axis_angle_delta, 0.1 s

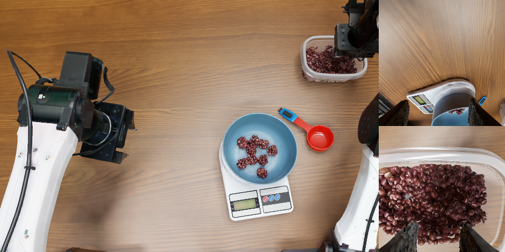R 489 -348 94, 11 1 -99, -9 -100 -2, 31. L 250 167 209, 8 -29 -95, 96 -25 15, 48. Camera 33 42 912, 33 0 -95, -4 -100 -1

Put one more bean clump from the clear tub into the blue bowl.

right position: 1.5 1.3 -2.4; rotation: -0.12 0.98 0.19 2.7; gripper: 3.2
left position: 0.0 0.0 0.0; rotation: 0.57 -0.77 -0.27 0.1; gripper: 4.8
